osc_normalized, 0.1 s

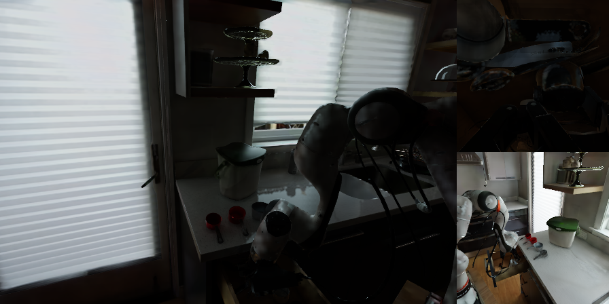R 497 141 -121, 37 -15 -92, 43 90 2, 48. Camera 52 613 543, 76 -59 -29, -61 -80 3

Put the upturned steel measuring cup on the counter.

[-0.003, 0.002, 0.039, -0.005, 0.000, -0.105, 0.84]
